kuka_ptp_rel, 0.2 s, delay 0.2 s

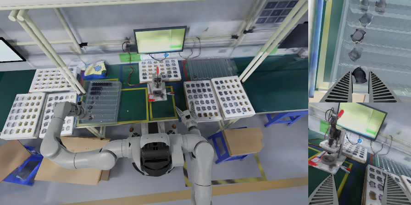R joints -156 5 6 -168 -22 -23 18, 358 -256 198, 93 1 -38, 15 -93 33, 119. L joints 145 88 -53 -93 -101 70 12, 373 528 45, 21 1 -98, 4 -100 0, 41. Camera -167 9 1290, 46 -3 -89, -8 -100 -1

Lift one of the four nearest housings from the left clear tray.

L: PTP_REL {A1 -0.18, A2 0.14, A3 0.61, A4 0.19, A5 0.31, A6 -0.43, A7 -0.41}
L: GRIP(41.4)
